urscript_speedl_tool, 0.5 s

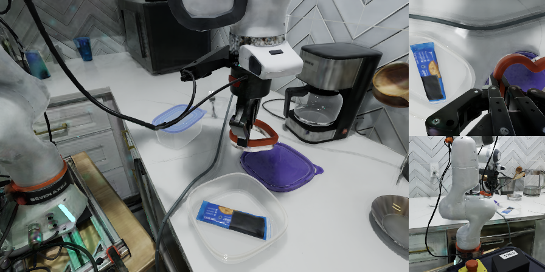R 81 282 389, -1 100 2, 45 -2 89, 9. Camera 398, -1 57 82, 100 2 0

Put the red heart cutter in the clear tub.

speedl(in_tool([-0.024, -0.142, 0.002, 0.00, 0.00, 0.00]), a=5)
rq_move(255)
